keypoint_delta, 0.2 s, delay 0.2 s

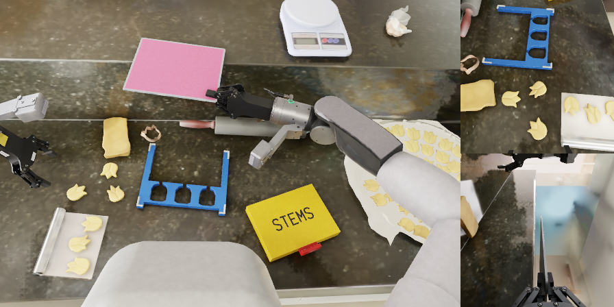R 12 607 570, -97 0 26, 0 -100 1, 3. L -336 730 442, 50 87 3, 7 0 -100, 70. Camera 846, 7 82 57, 100 -9 0

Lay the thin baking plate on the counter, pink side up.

R512501456498495489498504488
